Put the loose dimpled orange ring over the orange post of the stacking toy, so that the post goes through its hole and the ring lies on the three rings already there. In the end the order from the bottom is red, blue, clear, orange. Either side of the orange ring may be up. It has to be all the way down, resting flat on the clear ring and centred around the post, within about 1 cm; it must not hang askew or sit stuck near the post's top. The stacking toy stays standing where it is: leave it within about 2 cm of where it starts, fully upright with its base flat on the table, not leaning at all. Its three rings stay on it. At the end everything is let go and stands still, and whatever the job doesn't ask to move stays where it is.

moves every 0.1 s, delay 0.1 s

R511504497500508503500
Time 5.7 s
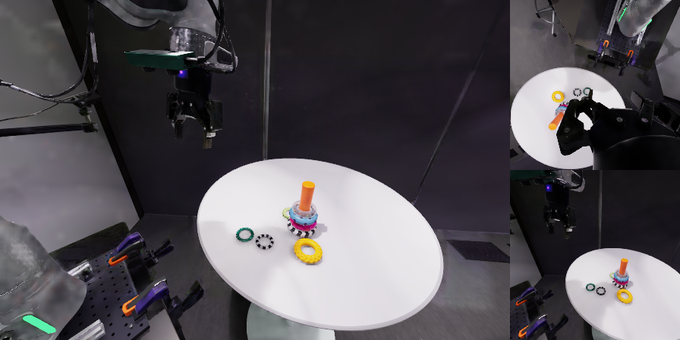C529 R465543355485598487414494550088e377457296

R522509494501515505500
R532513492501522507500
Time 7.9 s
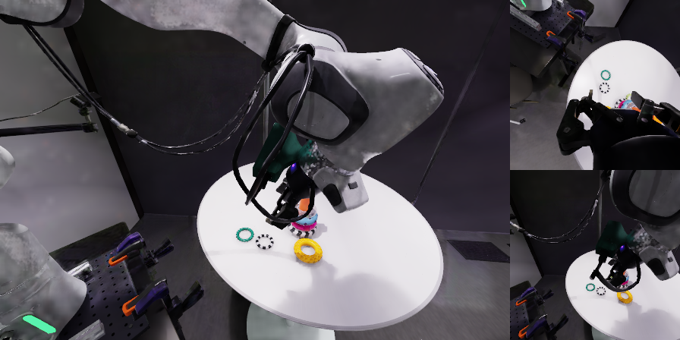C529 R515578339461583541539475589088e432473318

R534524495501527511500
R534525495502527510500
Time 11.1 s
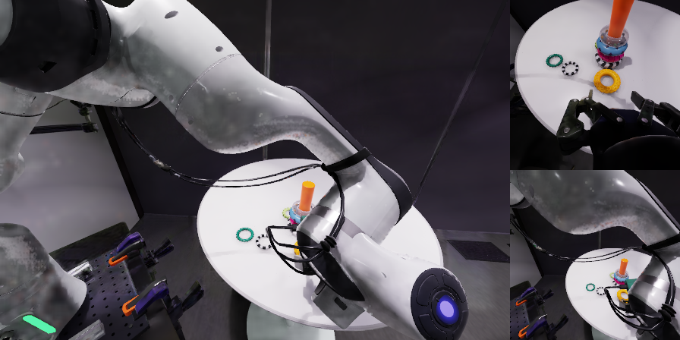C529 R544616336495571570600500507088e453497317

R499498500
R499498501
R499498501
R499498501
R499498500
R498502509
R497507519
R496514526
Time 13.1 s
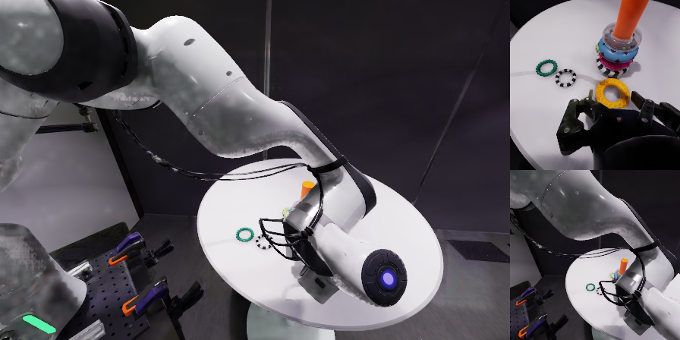C529 R541624350496570571600501505088e454500321

R505514502
R506513502
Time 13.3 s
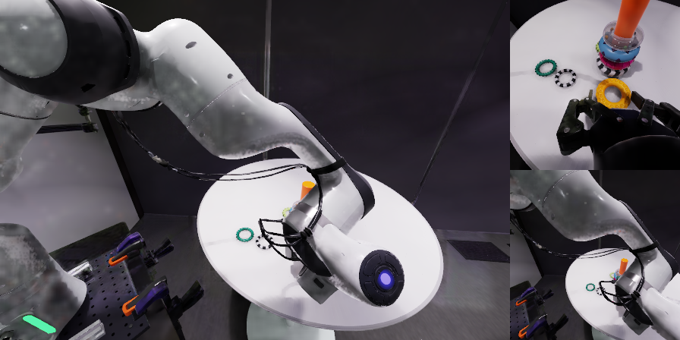C529 R541625350496570571600501505088e454500321

R506512502
R506511501
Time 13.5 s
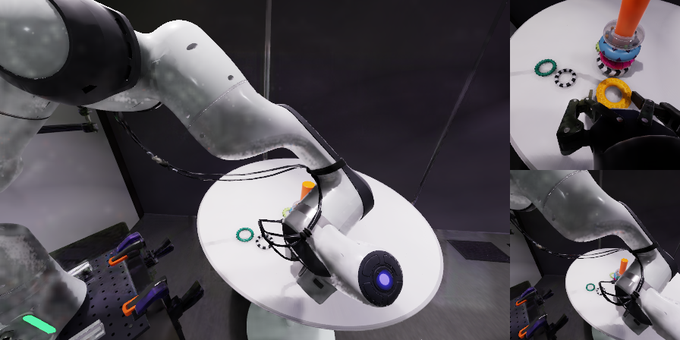C529 R541625350496570571600501505088e454500321

R506511501
R506510501
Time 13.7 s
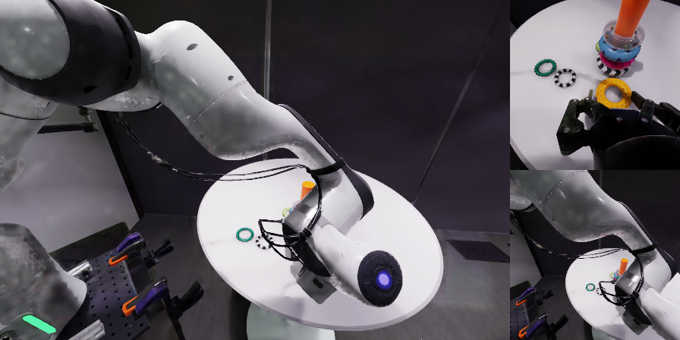C529 R541625350496570571600501505088e454501321

R505510501
R503509500
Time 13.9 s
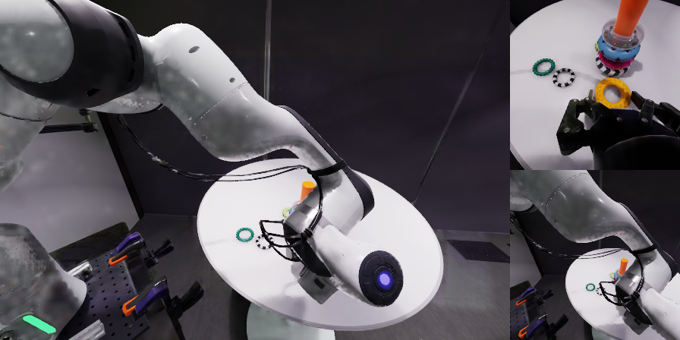C529 R542626351496570571600500505088e455502322

R501507499
R501503498
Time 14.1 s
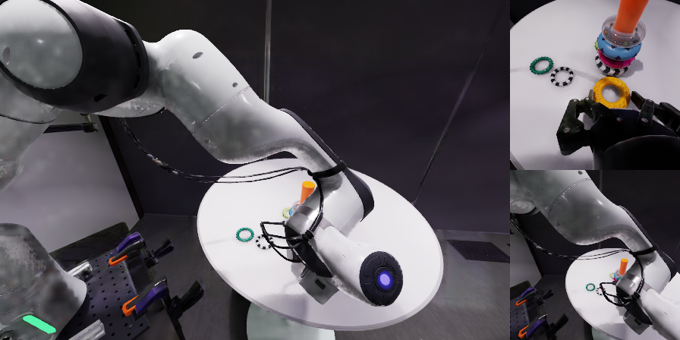C529 R542628351496571570600500506088e455503322

R501498498
R500496498
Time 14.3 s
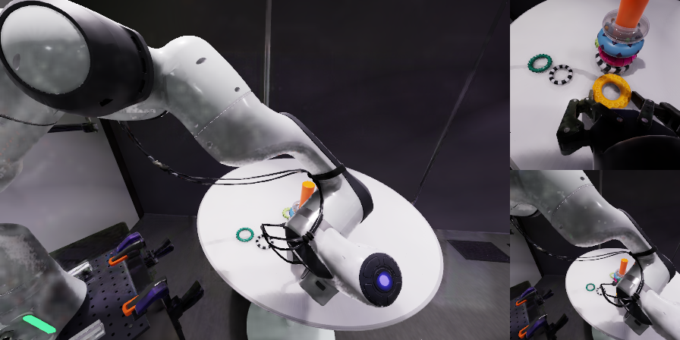C529 R543629351495571570600500507088e456504322

R500495499
R499496500
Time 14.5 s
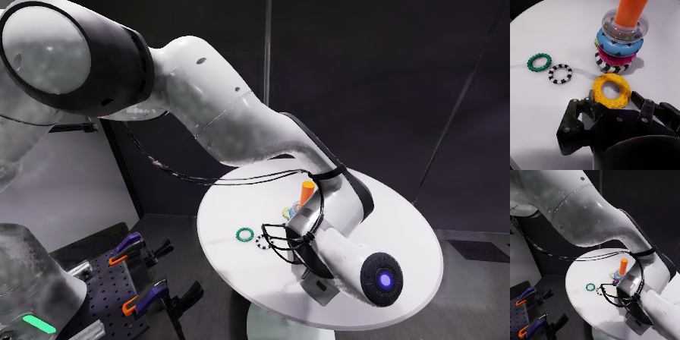C529 R543629350496572570600499507088e456504322

R498496501
R498496501
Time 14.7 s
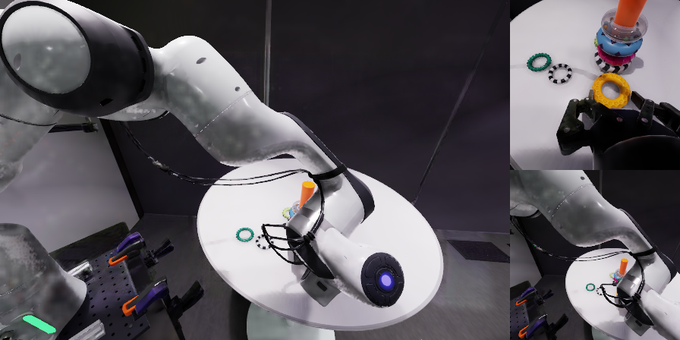C529 R543628350496571570600499507088e456504322

R498496501
R497496501
R497496501
R497496502
R496496503
R496496503
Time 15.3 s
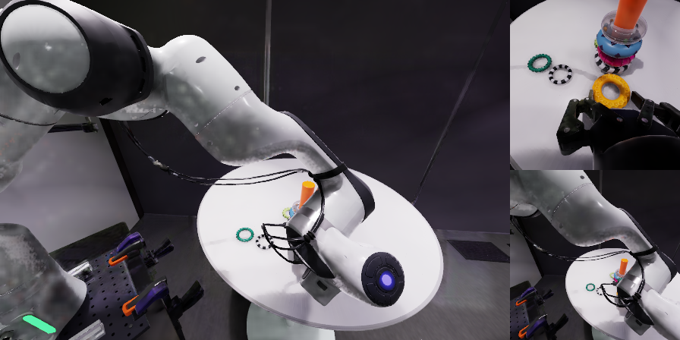C529 R543628350496571570600499507088e456504322

R495497504
R495498503
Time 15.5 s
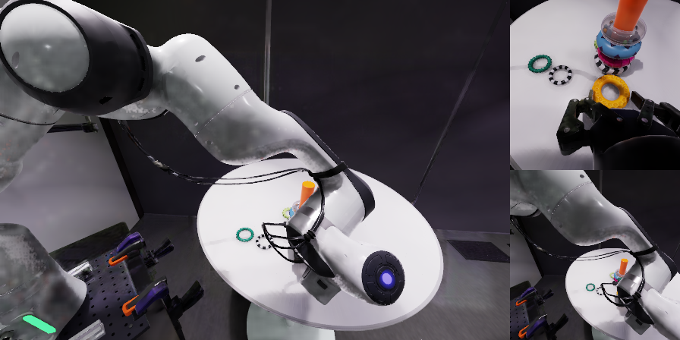C529 R543628351496571570600499507088e455503323

R495500503
R495500502
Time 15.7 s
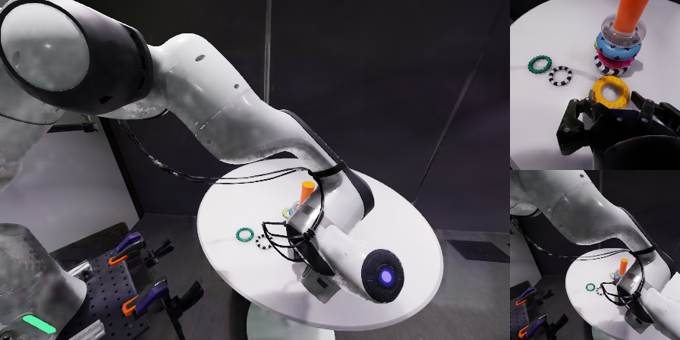C529 R543627351496571570600499507088e455503323

R495500501
R495500500
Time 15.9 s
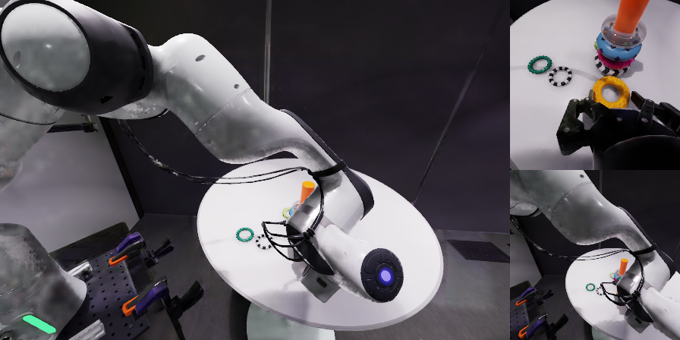C529 R543627352495571570600499507088e455503323

R495500500
R496500500
R498499500
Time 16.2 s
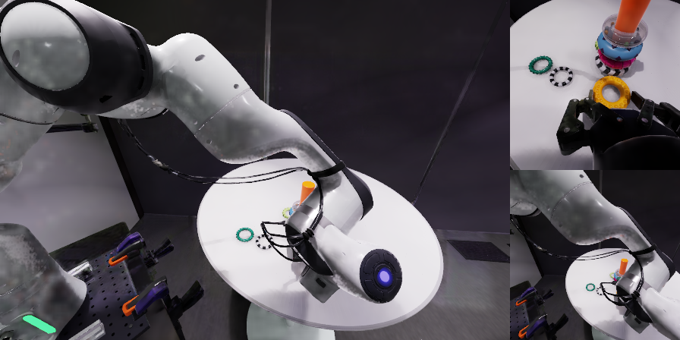C529 R542628352495571570600500507088e455503323

R499500501
hold
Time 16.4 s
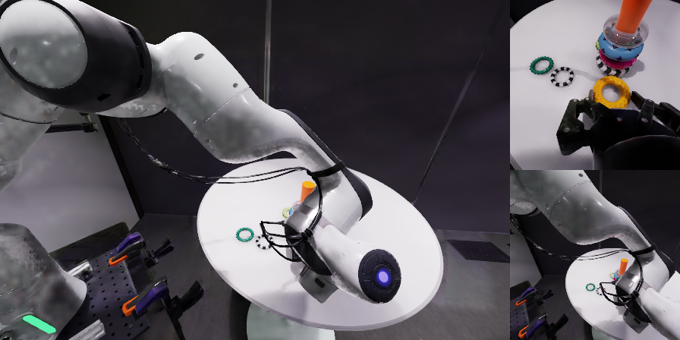C529 R542627352495571570600500507088e455503323

hold
hold
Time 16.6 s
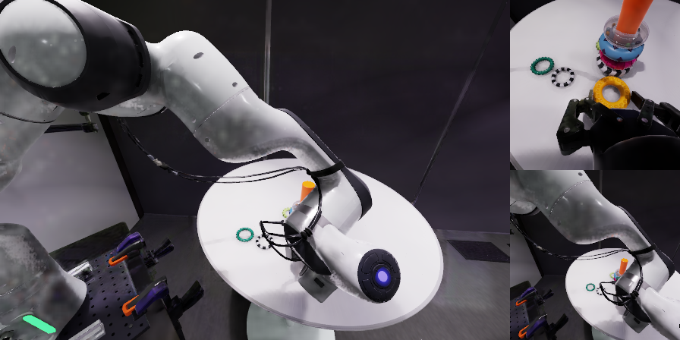C529 R542627352495571570600500507088e455502323

hold
hold
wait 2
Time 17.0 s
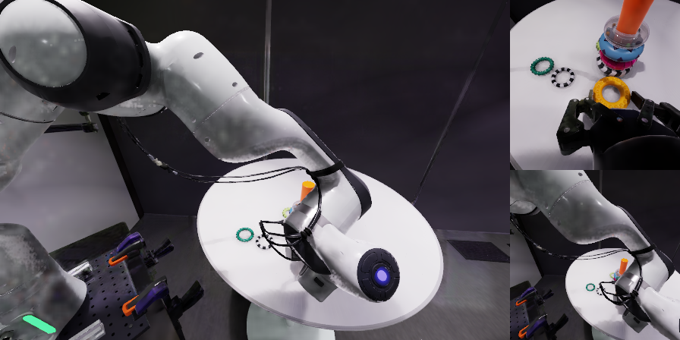C529 R542627352495571570600500507088e455502323

hold
hold
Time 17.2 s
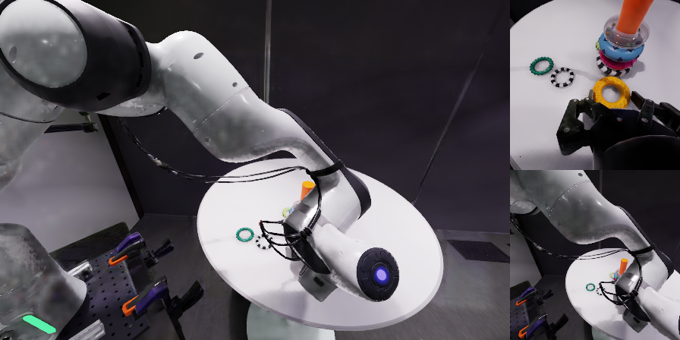C529 R542627352495571570600500507088e455502323

R500501499
R499502500
R499502500
hold
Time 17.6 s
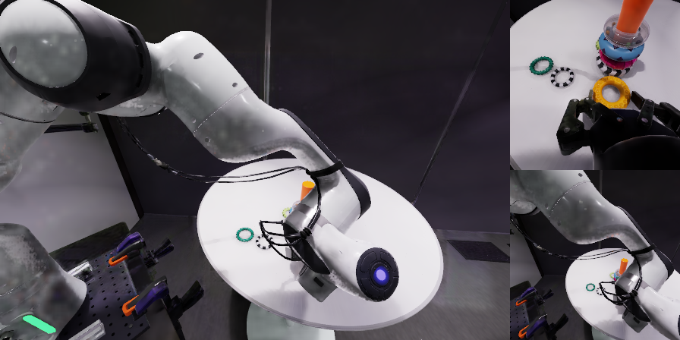C529 R542628352496571570600500507088e455502323

hold
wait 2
R501501499501500500460
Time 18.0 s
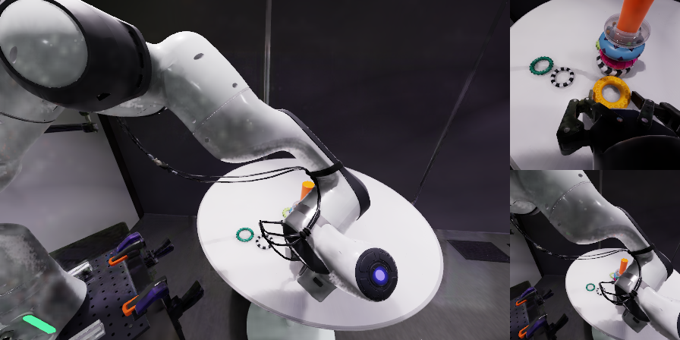C529 R542628352496571570600500507088e455502323

R501501499501500500460
R500501499501500500460
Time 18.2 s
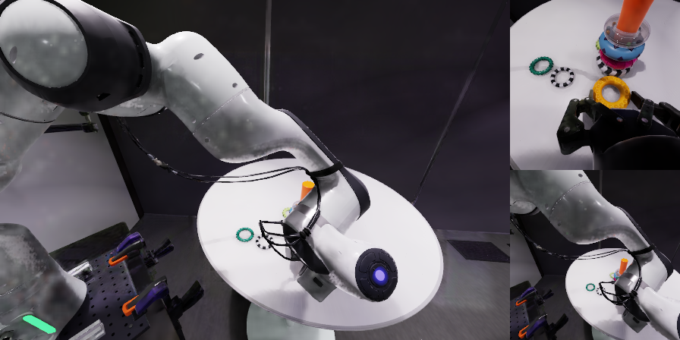C529 R542628352496571570600500506087e455502323

R500501500500500500460
R500501500500500500460
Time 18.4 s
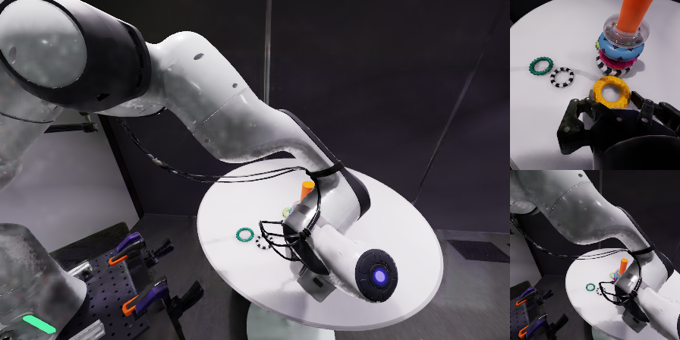C529 R542628352496571570600500506087e455502323

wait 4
R500493495
R501486491
R501466487
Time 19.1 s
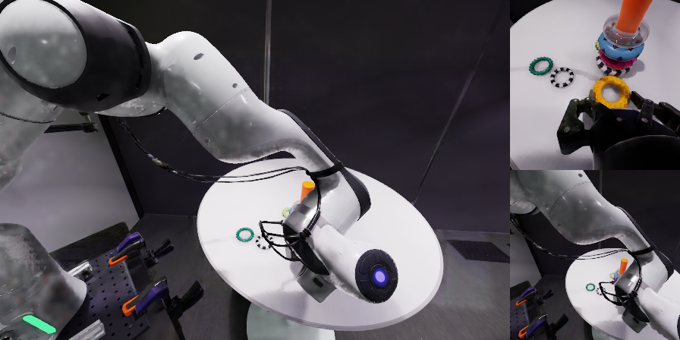C529 R542628351496571570600500506087e455502322

R500446485
R497430487
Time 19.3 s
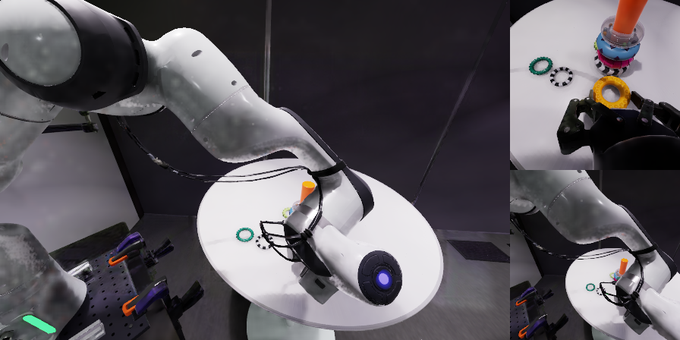C529 R544624349498571571600498505087e454500322

R493421490
R490419495500498503490
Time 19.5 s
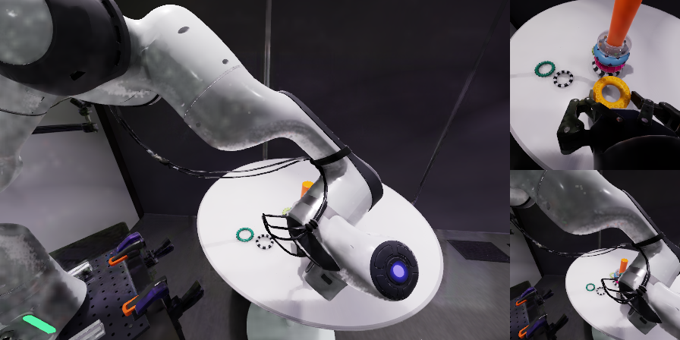C529 R545613348499571571600497505087e451495320

R487421499499499504490
R486425504499499504490
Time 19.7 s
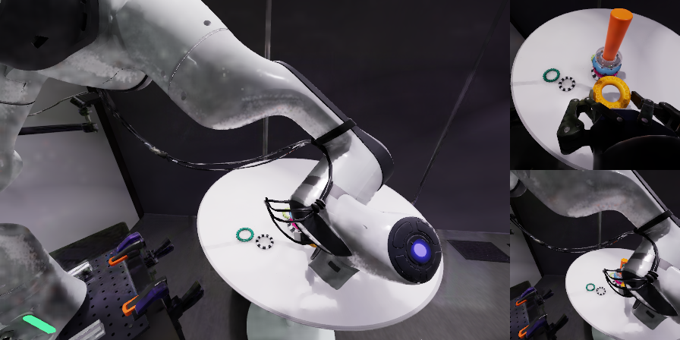C529 R546601348499570572600497505086e448489319

R486428508498499504490
R486432518498499504490
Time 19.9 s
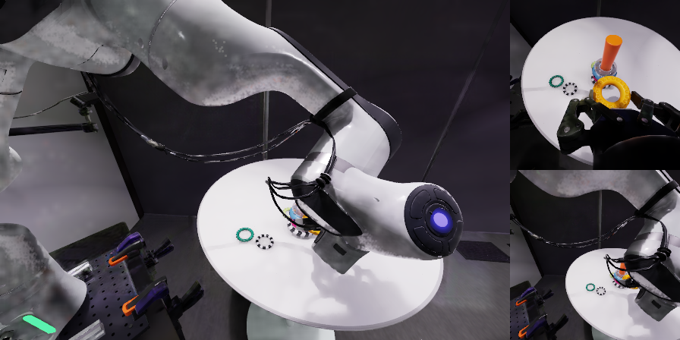C529 R546591349498570572600497505086e444484318

R487436525498499504490
R489453534498499504490
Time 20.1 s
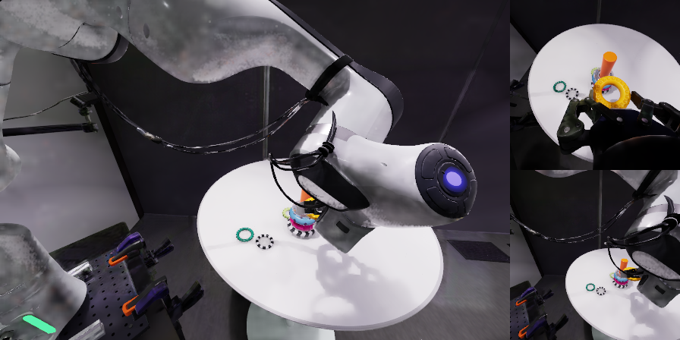C529 R546581352498569572600497506086e440480319

R490470537497499504490
R491484536497499504490
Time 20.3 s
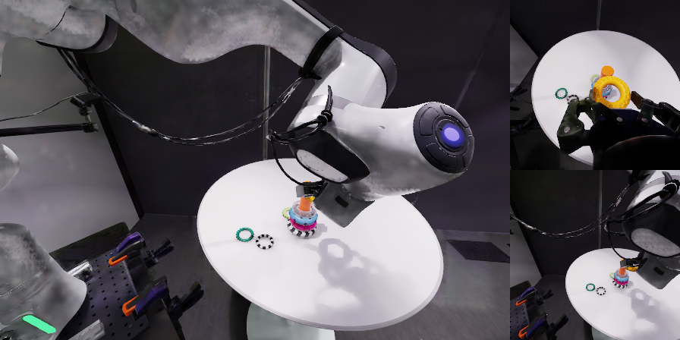C529 R545574359498569573600497506086e438478320

R493494524497499503490
R498500519496500502490
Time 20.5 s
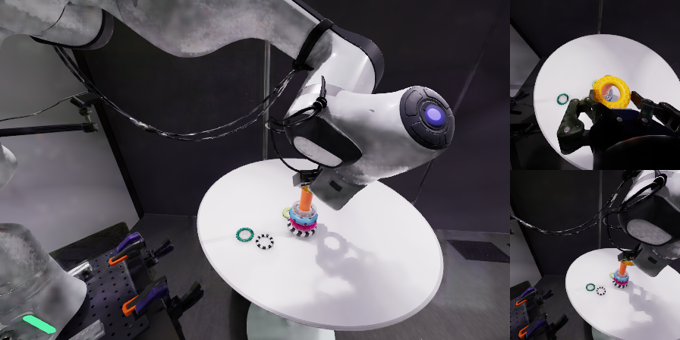C529 R543573364496569573600498507086e437478321

R501503515497501502490
R502505515497501502490
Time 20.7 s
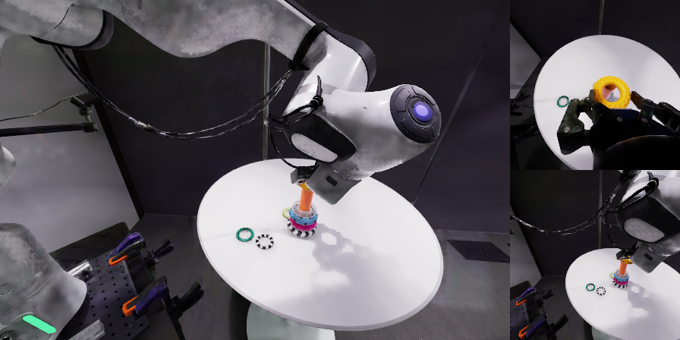C529 R543573367496569572600499507086e436478322

R503506515497501502490
R504506514497501501490
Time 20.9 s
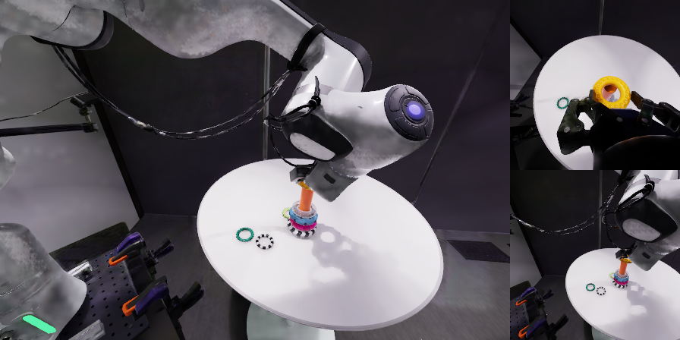C529 R543574369495569572600499507086e436478323

R505506512497501501490
R505505511
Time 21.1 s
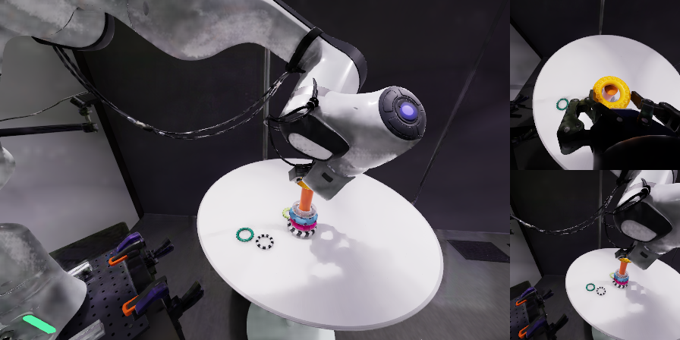C529 R543575371495570572600499507086e436478323

R506504511
R506504511
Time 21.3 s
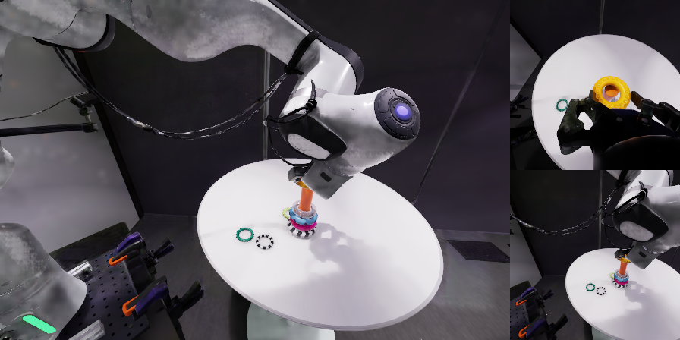C529 R542576372495570571600499508086e436478324

R507503510
R507502508
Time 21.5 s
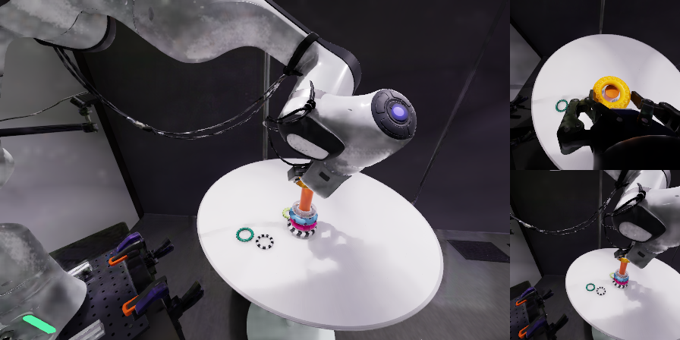C529 R542576373495570571600499508086e437478324

R508500506
R508500505
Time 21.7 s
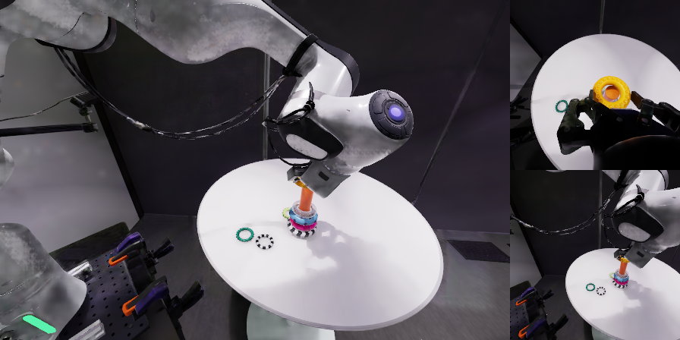C529 R542577373495570571600499508086e437479324

R508499504
R508499504
R508500504
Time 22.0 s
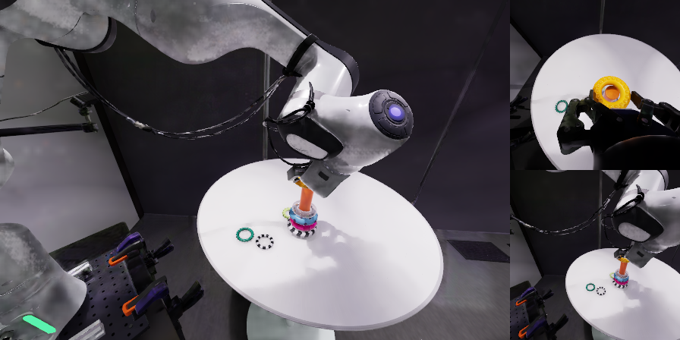C529 R543576373495570571600499507086e437479325

R506500503
R504501502
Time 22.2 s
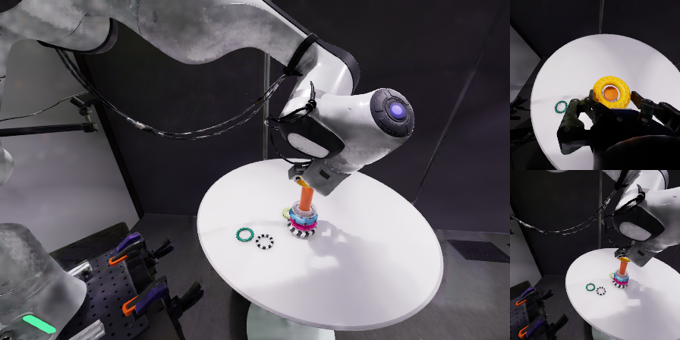C529 R544576374495570571600500507086e437479325

R502501500
R501501498
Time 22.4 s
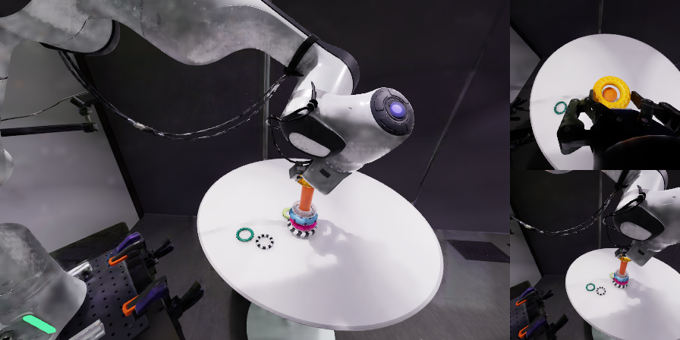C529 R544576375495571571600500506086e437480325

R500500498
R499499498
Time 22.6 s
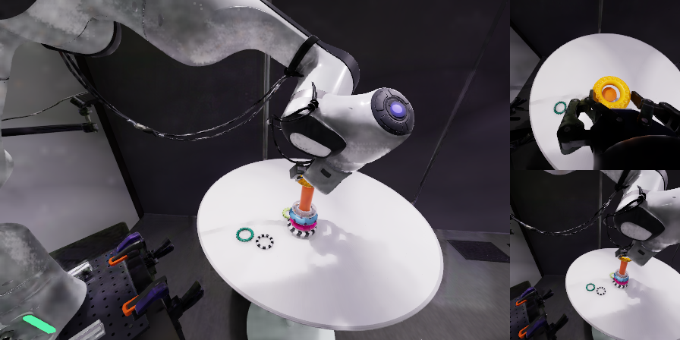C529 R545577375496571570600500506086e438480326

hold
hold
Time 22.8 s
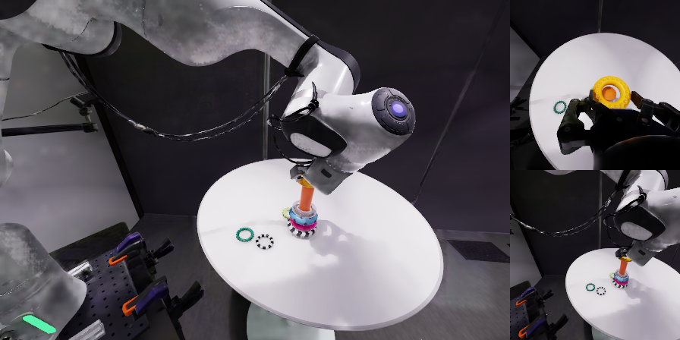C529 R545577374496571570600500506086e438480326

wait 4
R499500502
R499501505
R499503505
